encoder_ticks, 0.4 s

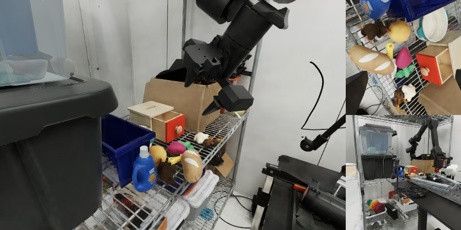R joints 1 105 67 -19 4 -72, 452 -4 254, 56 -5 -83, 78 -30 55, 86. Camera 256 324 357, 59 -72 -37, -77 -64 2
2059,3239,2815,1834,2090,1231,86

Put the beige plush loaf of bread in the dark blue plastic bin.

2072,3365,2794,1923,2118,972,86
